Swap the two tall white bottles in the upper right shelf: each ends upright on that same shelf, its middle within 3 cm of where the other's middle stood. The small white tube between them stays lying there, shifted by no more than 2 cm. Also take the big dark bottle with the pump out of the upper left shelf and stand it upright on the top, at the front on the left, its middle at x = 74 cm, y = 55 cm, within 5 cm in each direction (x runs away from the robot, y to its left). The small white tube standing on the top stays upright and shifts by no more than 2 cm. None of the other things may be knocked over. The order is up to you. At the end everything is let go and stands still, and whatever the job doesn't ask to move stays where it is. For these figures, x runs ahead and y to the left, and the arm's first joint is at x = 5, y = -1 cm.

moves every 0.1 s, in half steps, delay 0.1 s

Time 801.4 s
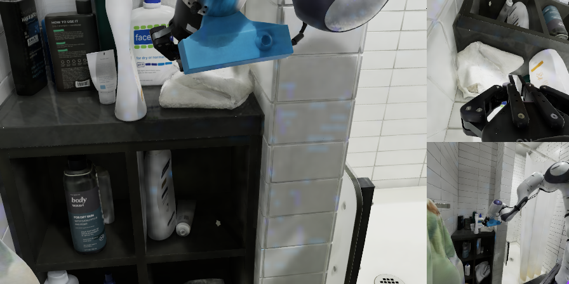C528 R490556422477575562407503463012e590450332

R471534537488494501500
R473528536490494502500
R478524533492496502500
R481522526494498501500
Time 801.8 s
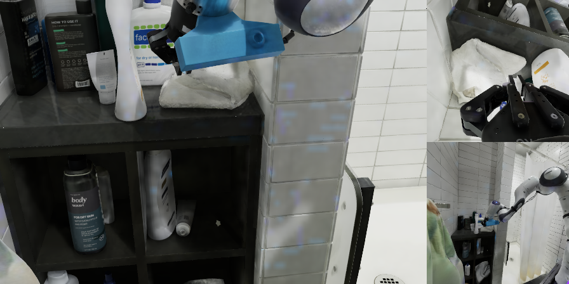C528 R488559426477578558408502461012e588453337

R482520522494498501500
R484518520494498501500
R486518521494498501500
R486518523
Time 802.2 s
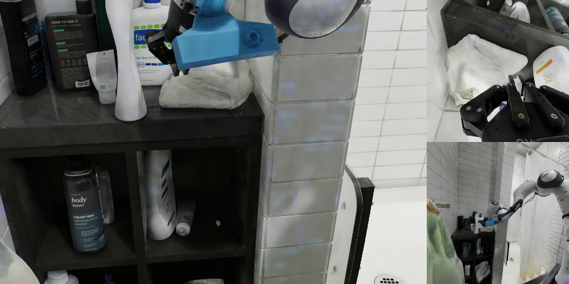C528 R487560429477579557408501461012e588455340

R488516519
R490514512
R491512506
R493512504
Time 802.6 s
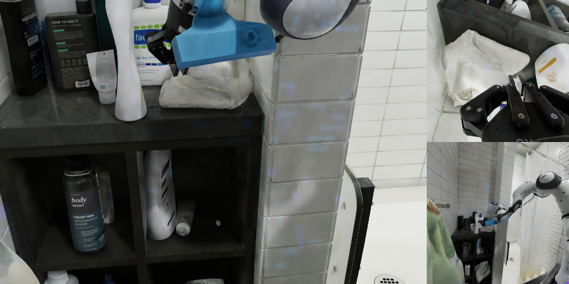C528 R486561431477579556408501460012e588457342

R493510504
R493510504
R495510503
R496508503
